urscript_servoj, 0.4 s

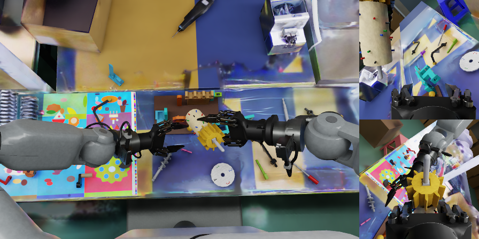R joints 71 16 -134 128 11 19 -9, 333 -46 328, 20 85 -49, 64 27 72, 50. L joints 145 46 -59 -113 -16 -10 -18, 340 4 183, 19 -84 -51, -76 21 -62, 71. Camera 136 23 1135, 26 -1 -96, -3 -100 0
servoj([1.2473, 0.2857, -2.3390, 2.2388, 0.1914, 0.3328, -0.1589]) # right
rq_move(113) # right
servoj([2.5303, 0.7996, -1.0303, -1.9805, -0.2793, -0.1824, -0.3057]) # left
rq_move(53) # left

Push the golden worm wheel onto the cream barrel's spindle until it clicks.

servoj([1.0028, 0.4030, -2.2901, 2.1580, 0.0936, 0.3315, 0.0298]) # right
rq_move(229) # right
rq_move(54) # left
